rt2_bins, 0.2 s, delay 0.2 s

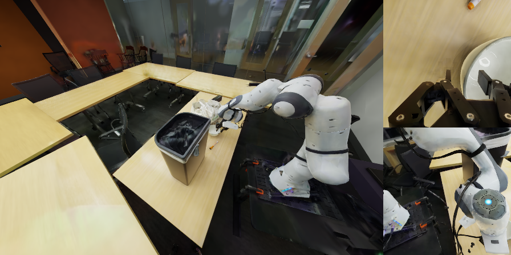R 455 -359 44, 28 7 -96, 93 23 29, 44. Camera 512 407 828, 20 -67 -71, -96 -27 -2

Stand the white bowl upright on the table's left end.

0 128 128 128 128 128 128 122
